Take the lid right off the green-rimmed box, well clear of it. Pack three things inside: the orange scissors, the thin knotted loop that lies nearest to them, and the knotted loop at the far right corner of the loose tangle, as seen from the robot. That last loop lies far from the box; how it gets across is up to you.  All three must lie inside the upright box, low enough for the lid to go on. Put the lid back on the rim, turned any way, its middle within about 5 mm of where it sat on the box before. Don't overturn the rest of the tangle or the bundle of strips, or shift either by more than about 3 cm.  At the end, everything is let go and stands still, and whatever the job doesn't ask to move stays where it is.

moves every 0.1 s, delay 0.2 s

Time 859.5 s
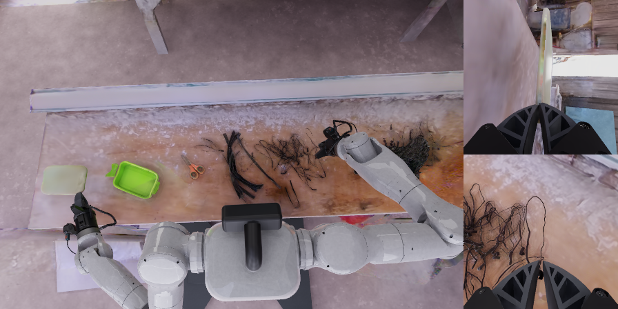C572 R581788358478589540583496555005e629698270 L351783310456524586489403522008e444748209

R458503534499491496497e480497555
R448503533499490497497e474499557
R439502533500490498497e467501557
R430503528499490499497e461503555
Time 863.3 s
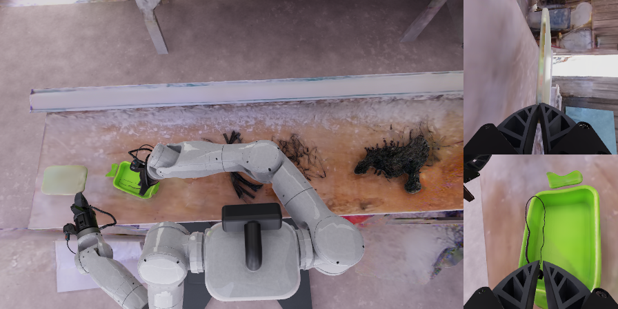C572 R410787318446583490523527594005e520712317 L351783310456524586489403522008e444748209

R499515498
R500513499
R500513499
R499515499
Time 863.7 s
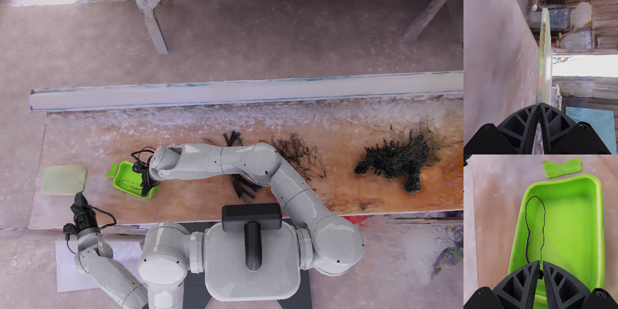C572 R410792318446583490523526594005e519714316 L351783310456524586489403522008e444748209

R499516498
R499516498
R500515498
R500513498
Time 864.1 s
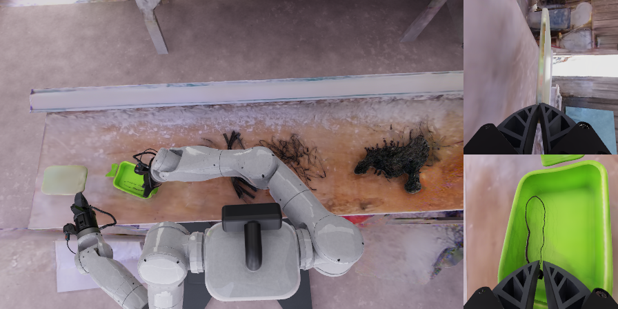C572 R410798318446583490523526594005e518717314 L351783310456524586489403522008e444748209

R499507499500500500514e500510496
R499503499500500500513e501509497
R499500498499501501509
hold
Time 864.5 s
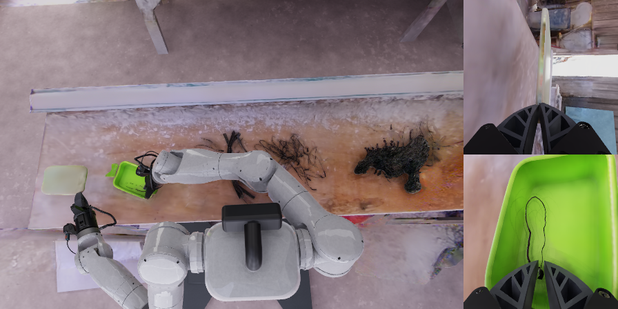C572 R410802317446583490522526594011e517720312 L351783310456524586489403522008e444748209

R501494500500500500509
R501488500500500500509
R502485501500500500505
R503485502
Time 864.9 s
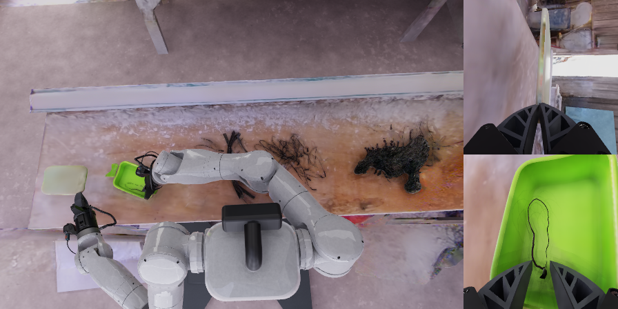C572 R410801317445583490523526594022e518720312 L351783310456524586489403522008e444748209

R502485502
R502486502
R502486501500500500518
R501485501500500500518
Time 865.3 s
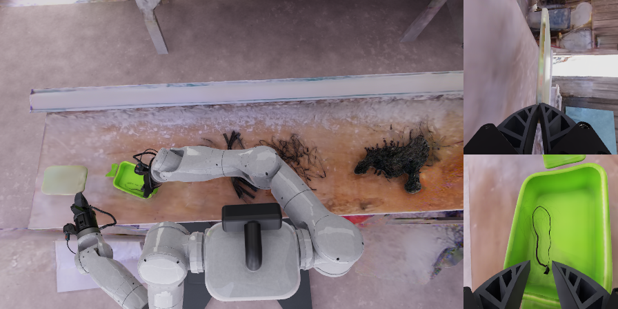C572 R410795317446583490523526594025e520718315 L351783310456524586489403522008e444748209

R500484501500500500509
R500487501
R501493501
R501498501
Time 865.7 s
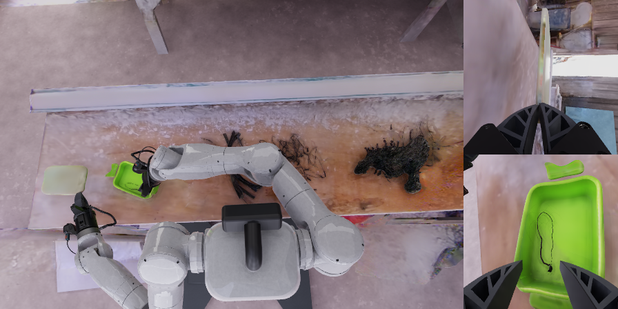C572 R411789317446583489523527594042e521716316 L351783310456524586489403522008e444748209

hold
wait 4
R501500503502501500500e502499501
R501501507504502502500e505498503
R502502512507504504500e509497506
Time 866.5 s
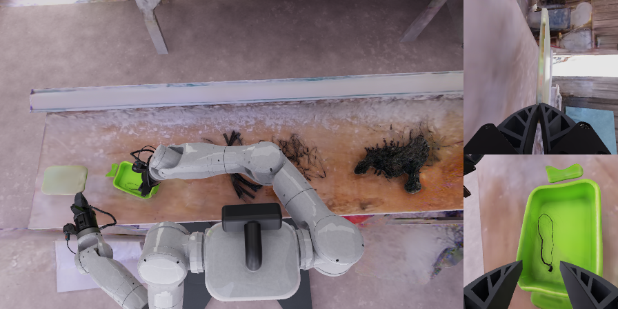C572 R411788317446583490523526594042e522715317 L351783310456524586489403522008e444748209

R507504518510506504500e513496508
R511504521512508505500e517495510
R518505522512511505500e520494511
R527507521511513505500e522492512
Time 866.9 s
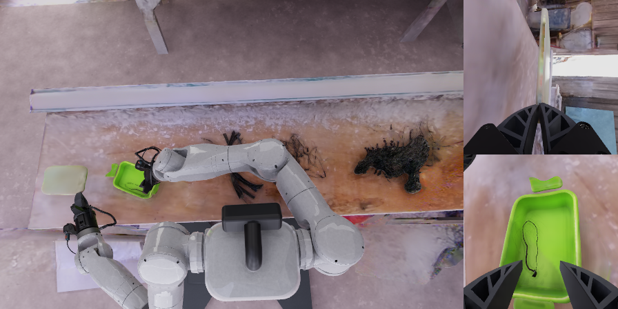C572 R412788324440580504529517594042e525714320 L351783310456524586489403522008e444748209

R535508520509515504500e523491511
R544509519508517502500e523491510
R550510517506518501500e523491509
R554511513504518500500e522491508
